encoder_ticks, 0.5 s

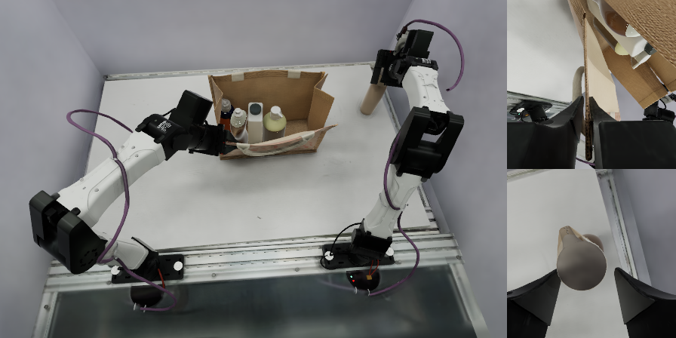R joints -19 118 105 -28 -3 -3, 530 -476 159, 72 -18 -67, -25 -97 0, 70. L joints -36 83 73 -46 5 -108, 281 40 207, 40 -41 -82, 83 -23 52, 6. Camera -142 7 866, 46 -3 -89, -7 -100 -1
1833,3392,3238,1728,2013,2013,70,1637,2988,2883,1523,2108,822,6

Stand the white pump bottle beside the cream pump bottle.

1852,3335,3301,1625,2014,2018,70,1637,2988,2883,1523,2108,822,0
